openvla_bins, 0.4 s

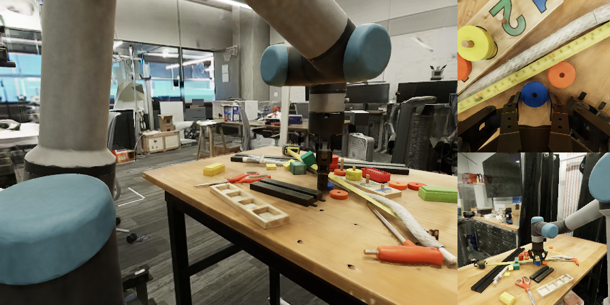R 218 62 606, 2 98 20, -34 20 -92, 33. Camera 218, -2 -98 -21

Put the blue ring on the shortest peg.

154 92 113 128 139 131 1
